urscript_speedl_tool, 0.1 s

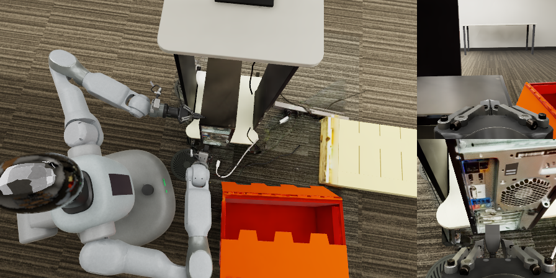R -12 1310 270, 11 83 55, 98 2 -22, 24. L -17 1091 379, 97 20 -11, -11 1 -99, 0. Camera 1655, 0 97 25, 100 0 0

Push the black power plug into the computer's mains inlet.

speedl(in_tool([0.128, -0.006, -0.169, 0.13, -0.02, -0.17]), a=5) # right
rq_move(255) # right
speedl(in_tool([0.000, 0.000, 0.000, 0.00, 0.00, 0.00]), a=5) # left
rq_move(255) # left
